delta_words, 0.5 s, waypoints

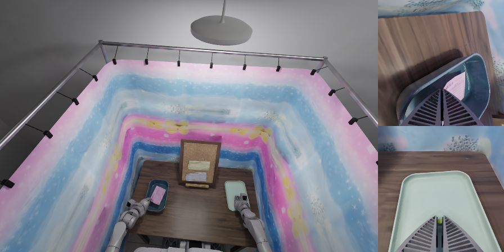R 434 1434 518, 7 74 67, 100 0 -10, 8. L -255 1396 478, 20 77 61, 37 -63 68, 1. Camera 1460, 2 75 67, 100 -3 0

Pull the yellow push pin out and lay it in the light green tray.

R left 1 tipaway 0 open 18 L left 1 away 1 tipaway 0 open 22
